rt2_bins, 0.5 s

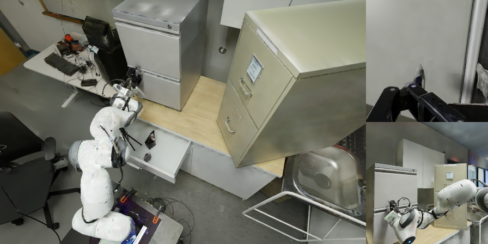R 792 365 370, 92 10 37, 37 3 -93, 68. Camera 102 -346 1116, 49 28 -82, 50 -87 0

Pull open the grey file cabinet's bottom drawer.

0 125 128 130 129 120 128 38
